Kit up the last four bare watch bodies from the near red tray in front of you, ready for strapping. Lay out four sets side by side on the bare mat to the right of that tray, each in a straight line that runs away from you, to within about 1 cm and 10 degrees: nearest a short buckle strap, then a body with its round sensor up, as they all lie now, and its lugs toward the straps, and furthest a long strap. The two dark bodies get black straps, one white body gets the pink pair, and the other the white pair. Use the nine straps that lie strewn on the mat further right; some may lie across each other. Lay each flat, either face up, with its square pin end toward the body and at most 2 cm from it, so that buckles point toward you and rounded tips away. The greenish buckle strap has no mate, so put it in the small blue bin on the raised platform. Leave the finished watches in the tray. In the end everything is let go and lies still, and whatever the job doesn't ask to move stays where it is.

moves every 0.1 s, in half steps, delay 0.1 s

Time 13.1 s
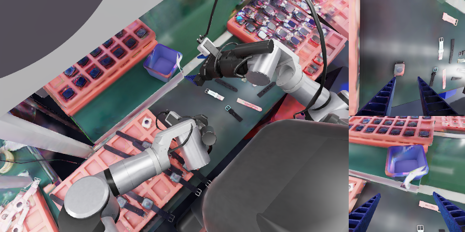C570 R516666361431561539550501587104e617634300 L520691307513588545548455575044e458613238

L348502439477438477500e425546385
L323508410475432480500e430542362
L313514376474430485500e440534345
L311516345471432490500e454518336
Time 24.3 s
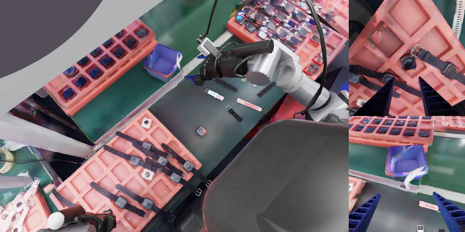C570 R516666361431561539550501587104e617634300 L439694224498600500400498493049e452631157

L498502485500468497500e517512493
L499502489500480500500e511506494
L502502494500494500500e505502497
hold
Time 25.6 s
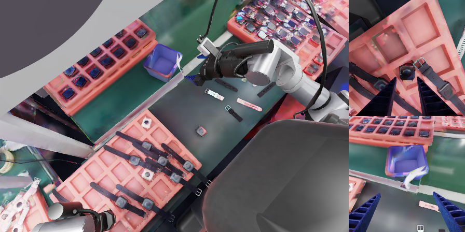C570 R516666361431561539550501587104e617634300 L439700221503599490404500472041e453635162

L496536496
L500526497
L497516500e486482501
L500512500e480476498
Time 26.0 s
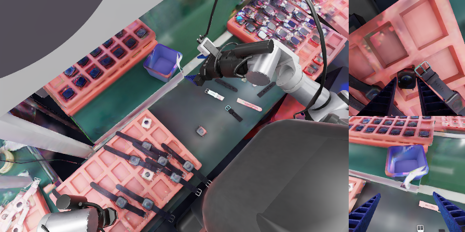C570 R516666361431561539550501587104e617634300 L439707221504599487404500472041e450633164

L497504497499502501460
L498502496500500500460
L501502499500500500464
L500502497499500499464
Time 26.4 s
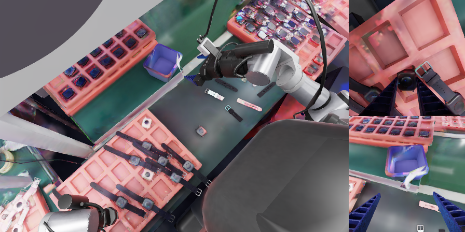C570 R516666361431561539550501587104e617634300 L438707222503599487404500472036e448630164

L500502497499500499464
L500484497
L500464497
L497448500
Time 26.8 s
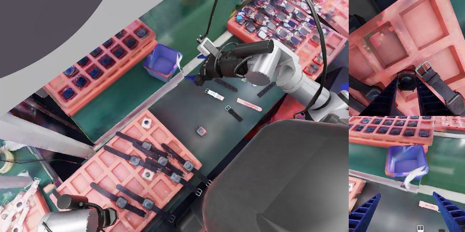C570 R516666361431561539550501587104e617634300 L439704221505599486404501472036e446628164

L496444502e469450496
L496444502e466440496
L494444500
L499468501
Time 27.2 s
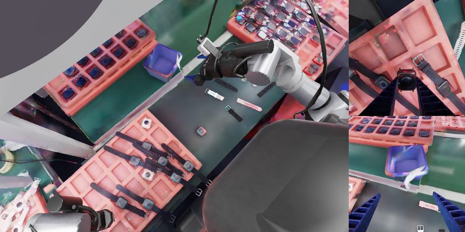C570 R516666361431561539550501587104e617634300 L439695221504599487404500472036e442621163

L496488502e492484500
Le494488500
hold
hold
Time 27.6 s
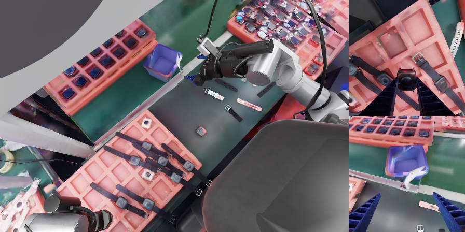C570 R516666361431561539550501587104e617634300 L439692221504599487404500472036e441619163

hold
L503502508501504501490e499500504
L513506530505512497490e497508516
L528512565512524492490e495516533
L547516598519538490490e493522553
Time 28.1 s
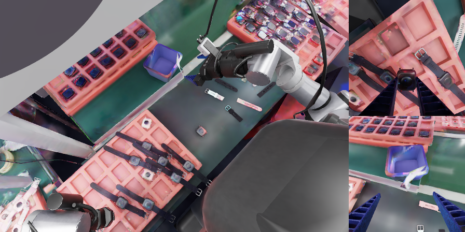C570 R516666361431561539550501587104e617634300 L440693226504599489402502479036e441620166

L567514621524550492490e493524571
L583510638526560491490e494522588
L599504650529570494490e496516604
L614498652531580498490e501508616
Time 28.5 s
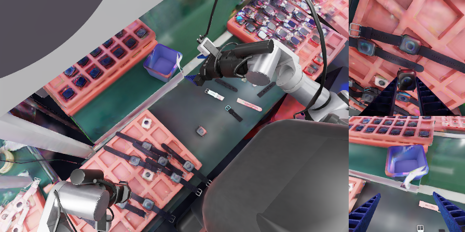C570 R516666361431561539550501587104e617634300 L456695252510599505402509520036e440624182

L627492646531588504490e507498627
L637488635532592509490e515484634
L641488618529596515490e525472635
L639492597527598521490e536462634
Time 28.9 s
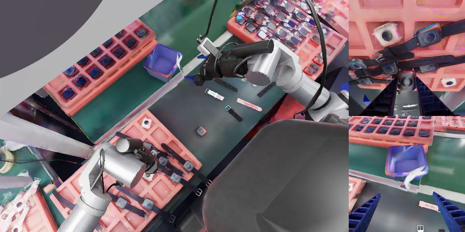C570 R516666361431561539550501587104e617634300 L487693284515597521443492582036e443622210

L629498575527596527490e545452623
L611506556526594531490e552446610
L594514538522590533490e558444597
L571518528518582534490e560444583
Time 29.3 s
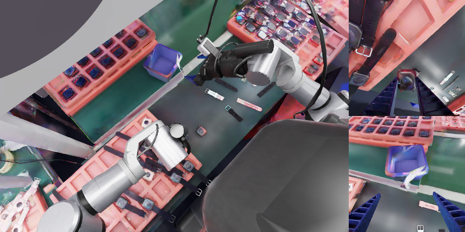C570 R516666361431561539550501587104e617634300 L510693295514595528504471596036e451613231

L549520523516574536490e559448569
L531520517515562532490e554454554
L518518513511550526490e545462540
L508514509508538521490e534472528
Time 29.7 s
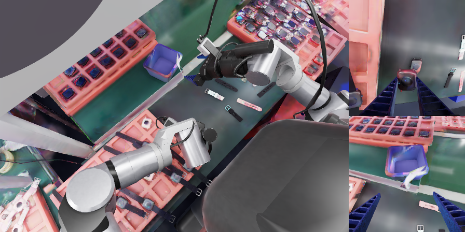C570 R516666361431561539550501587104e617634300 L520697299508594533557469576036e462604245

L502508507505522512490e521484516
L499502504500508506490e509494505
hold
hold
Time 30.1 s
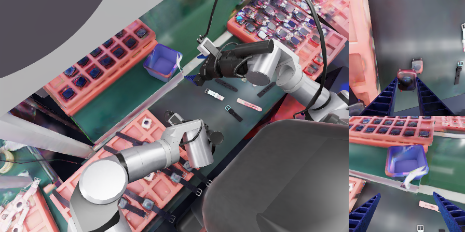C570 R516666361431561539550501587104e617634300 L521699300505594534569472566036e466601248

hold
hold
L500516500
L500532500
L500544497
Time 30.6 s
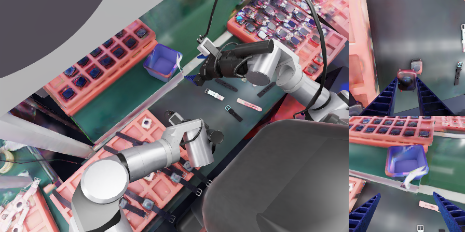C570 R516666361431561539550501587104e617634300 L521701301505594535569472566036e467603248

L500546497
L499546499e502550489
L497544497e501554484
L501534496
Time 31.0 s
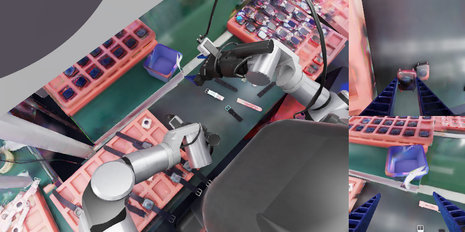C570 R516666361431561539550501587104e617634300 L521709301505594535570472566036e468609247

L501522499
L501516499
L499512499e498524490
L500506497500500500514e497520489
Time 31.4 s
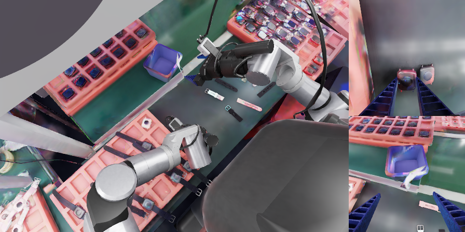C570 R516666361431561539550501587104e617634300 L521713301505594534569472566036e469613246

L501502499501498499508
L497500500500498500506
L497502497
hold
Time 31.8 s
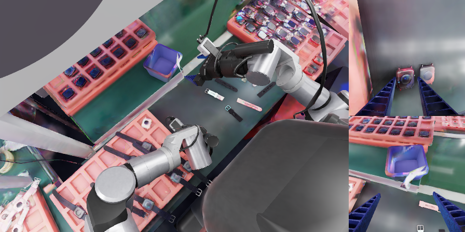C570 R516666361431561539550501587104e617634300 L521714301505594535569471566044e469616245

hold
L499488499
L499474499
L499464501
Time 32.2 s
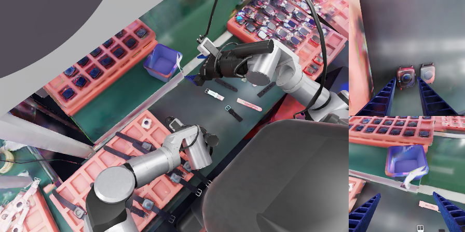C570 R516666361431561539550501587104e617634300 L521712300505594534569472567044e468615245

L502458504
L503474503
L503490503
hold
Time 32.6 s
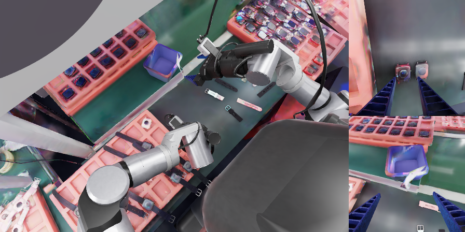C570 R516666361431561539550501587104e617634300 L521707300505594534569472567044e466612245

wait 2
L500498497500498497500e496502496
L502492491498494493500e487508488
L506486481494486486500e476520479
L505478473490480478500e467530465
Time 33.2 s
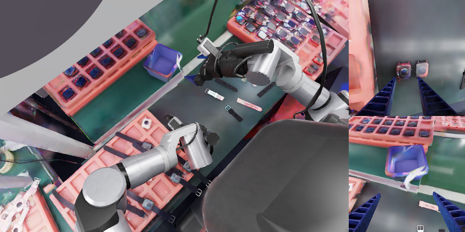C570 R516666361431561539550501587104e617634300 L521705299508594533564470571044e463614242

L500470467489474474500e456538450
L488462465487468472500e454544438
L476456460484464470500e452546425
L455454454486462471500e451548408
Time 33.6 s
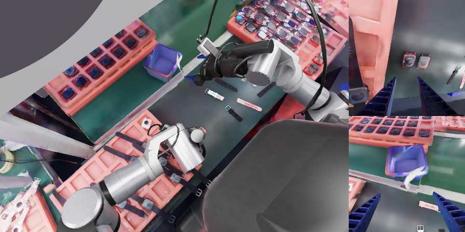C570 R516666361431561539550501587104e617634300 L518697291519595526540468586044e454621229

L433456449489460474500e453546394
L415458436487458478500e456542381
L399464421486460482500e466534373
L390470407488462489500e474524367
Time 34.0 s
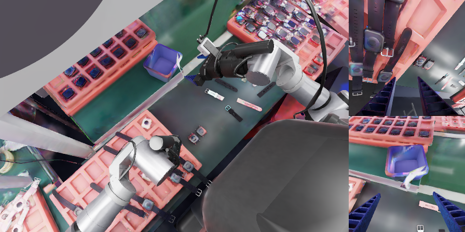C570 R516666361431561539550501587104e617634300 L503690280526594524513472595044e446628210

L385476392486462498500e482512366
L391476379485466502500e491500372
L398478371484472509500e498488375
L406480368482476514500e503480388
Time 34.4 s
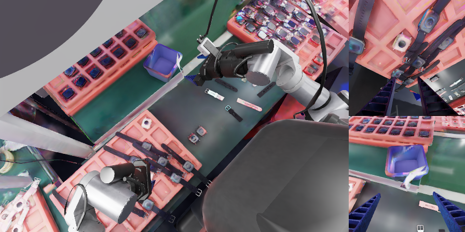C570 R516666361431561539550501587104e617634300 L479685256520596519488483598044e443630183

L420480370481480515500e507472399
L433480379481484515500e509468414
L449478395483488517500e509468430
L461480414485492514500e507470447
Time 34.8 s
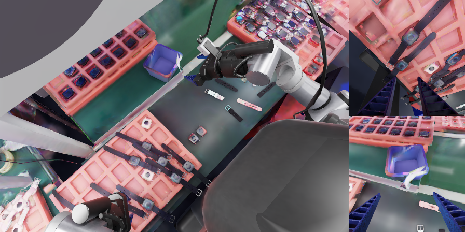C570 R516666361431561539550501587104e617634300 L463680230507600507476494597044e444624164

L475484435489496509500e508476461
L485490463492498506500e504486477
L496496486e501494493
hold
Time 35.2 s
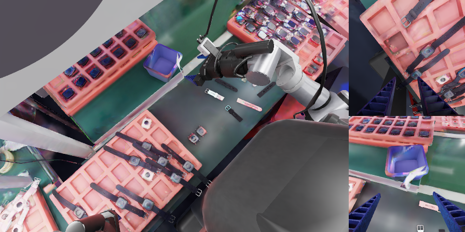C570 R516666361431561539550501587104e617634300 L458678219500600500473500596044e445620157

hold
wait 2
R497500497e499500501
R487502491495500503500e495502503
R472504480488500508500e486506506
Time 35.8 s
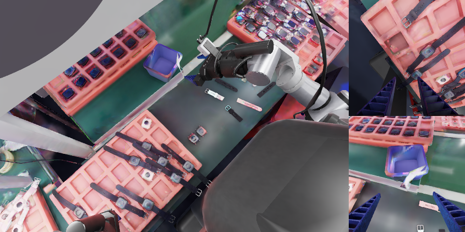C570 R516666361431561539550502586104e617635301 L458677219500600500473500596044e445620157

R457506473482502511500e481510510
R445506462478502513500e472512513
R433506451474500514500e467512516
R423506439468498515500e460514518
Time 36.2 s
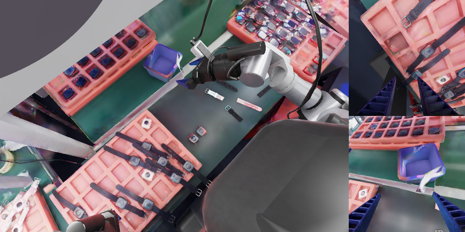C570 R505668353425560530550521584104e611637303 L458677219500600500473500596044e445620157

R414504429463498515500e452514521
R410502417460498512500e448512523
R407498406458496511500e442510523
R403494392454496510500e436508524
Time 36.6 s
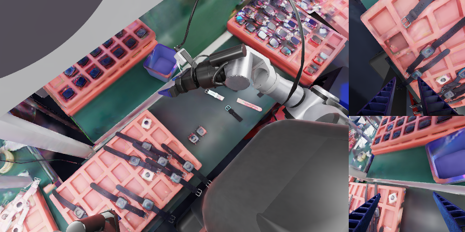C570 R489668338420558514547546575104e603639307 L458677219500600500473500596044e445620157

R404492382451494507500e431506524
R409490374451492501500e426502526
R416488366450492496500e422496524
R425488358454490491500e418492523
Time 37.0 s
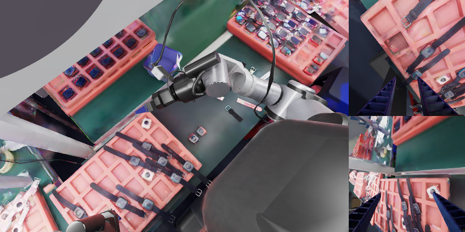C570 R470666313418557490543572554104e588640312 L458677219500600500473500596044e445620157

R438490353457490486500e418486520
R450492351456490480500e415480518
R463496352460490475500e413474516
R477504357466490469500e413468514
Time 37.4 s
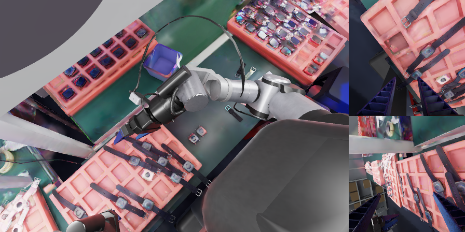C570 R458664282427559466550581530104e572637316 L458677219500600500473500596044e445620157

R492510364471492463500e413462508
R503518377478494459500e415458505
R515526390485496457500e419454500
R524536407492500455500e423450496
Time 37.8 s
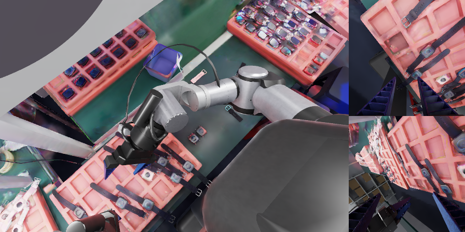C570 R457666254446567449571569516104e554629317 L458677219500600500473500596044e445620157

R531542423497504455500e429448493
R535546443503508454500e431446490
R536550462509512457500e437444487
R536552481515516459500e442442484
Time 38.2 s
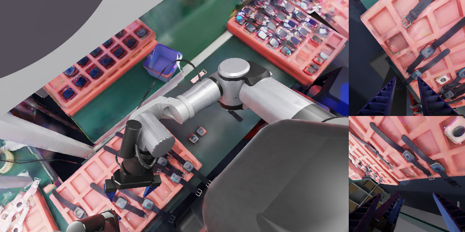C570 R464675239468581450590542510104e540618315 L458677219500600500473500596044e445620157

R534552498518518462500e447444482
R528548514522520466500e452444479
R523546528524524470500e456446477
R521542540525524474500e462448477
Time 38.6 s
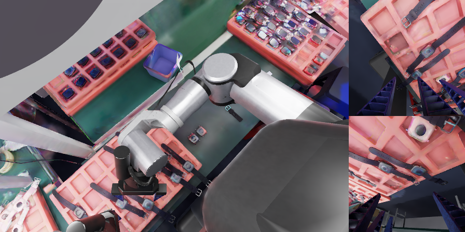C570 R471685239486592464599515498104e529607312 L458677219500600500473500596044e445620157

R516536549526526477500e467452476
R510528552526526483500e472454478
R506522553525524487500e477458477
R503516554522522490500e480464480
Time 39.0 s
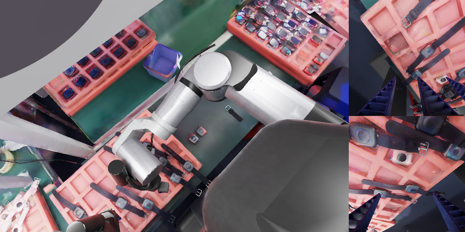C570 R474692249496598483598501480104e523597307 L458677219500600500473500596044e445620157

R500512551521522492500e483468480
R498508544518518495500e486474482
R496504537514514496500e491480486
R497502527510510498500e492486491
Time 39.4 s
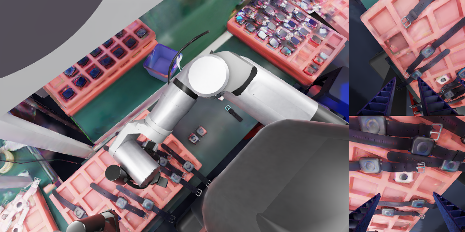C570 R474694259500600497594499465104e520591303 L458677219500600500473500596044e445620157

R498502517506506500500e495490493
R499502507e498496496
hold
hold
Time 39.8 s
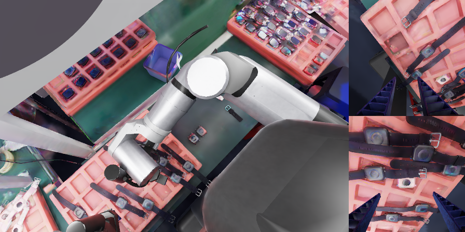C570 R474695261500600500593500463104e519590302 L458677219500600500473500596044e445620157

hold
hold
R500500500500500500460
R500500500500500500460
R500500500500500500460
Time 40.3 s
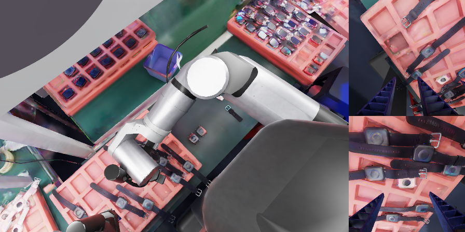C570 R474695261500600500593500463080e519590302 L458677219500600500473500596044e445620157

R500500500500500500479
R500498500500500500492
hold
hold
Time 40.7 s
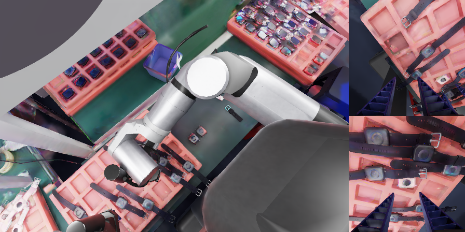C570 R474695261500600500593500463050e519590303 L458677219500600500473500596044e445620157

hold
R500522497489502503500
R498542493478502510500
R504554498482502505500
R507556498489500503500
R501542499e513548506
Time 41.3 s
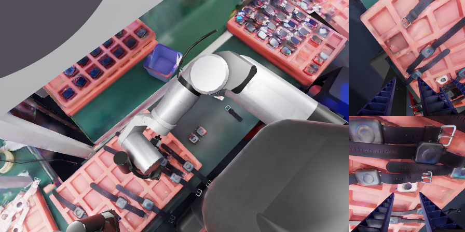C570 R473702260495599489592500462050e523596307 L458677219500600500473500596044e445620157

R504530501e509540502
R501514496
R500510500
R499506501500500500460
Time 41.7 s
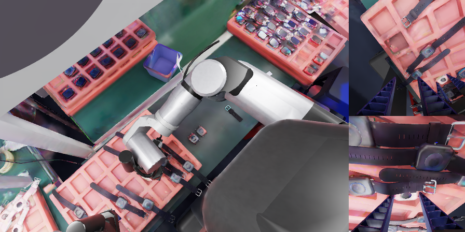C570 R474708260494599487592500462050e524602308 L458677219500600500473500596044e445620157

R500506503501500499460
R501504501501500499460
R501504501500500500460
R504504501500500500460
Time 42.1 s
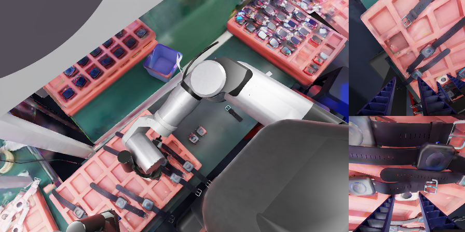C570 R473708260495599487592500462047e524602308 L458677219500600500473500596044e445620157

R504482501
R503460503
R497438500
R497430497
